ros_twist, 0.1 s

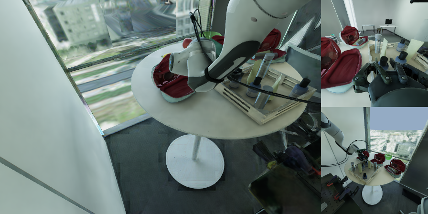R 568 -5 88, -16 -93 -34, -99 17 0, 49. Camera 146 562 500, 67 -26 -70, -43 -90 -8

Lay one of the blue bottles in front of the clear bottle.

twist: {linear: {x: -0.001, y: -0.003, z: 0.004}, angular: {x: 0.00, y: 0.00, z: 0.00}}
gripper: {position: 0.009}
